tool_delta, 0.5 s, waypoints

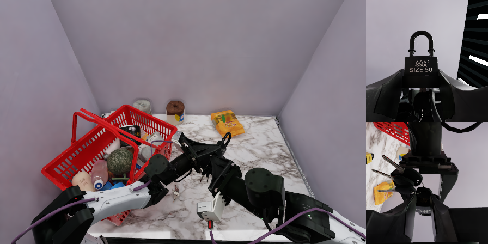R 96 479 291, -66 35 67, -39 -91 9, 25. L 112 477 332, 83 -30 47, -34 -94 0, 57. Camera 826, 1 72 70, 100 -1 0

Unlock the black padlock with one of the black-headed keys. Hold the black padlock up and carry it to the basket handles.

R501500499507501500487 L500502501499501500483
